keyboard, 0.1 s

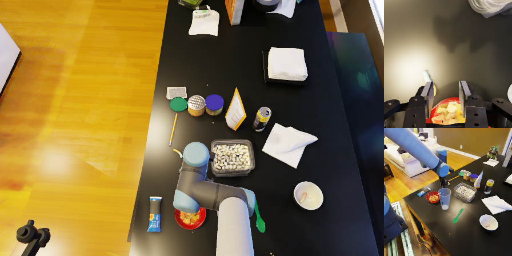R 14 1001 278, 1 100 -2, 94 -1 -35, 28. Camera 1116, 0 89 46, 100 0 0

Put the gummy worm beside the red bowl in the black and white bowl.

> a10 f13 s2 q4
